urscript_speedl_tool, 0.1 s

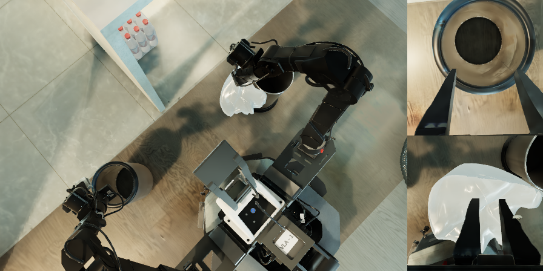R 140 844 348, -13 95 28, 91 0 42, 14. L -385 961 -66, -26 90 35, 80 0 60, 52. Camera 1405, 0 99 15, 100 0 0

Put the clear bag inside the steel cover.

speedl(in_tool([-0.059, -0.115, 0.075, 0.07, -0.01, -0.08]), a=5) # right
rq_move(255) # right
speedl(in_tool([0.000, 0.000, 0.000, 0.00, 0.00, 0.00]), a=5) # left
rq_move(123) # left
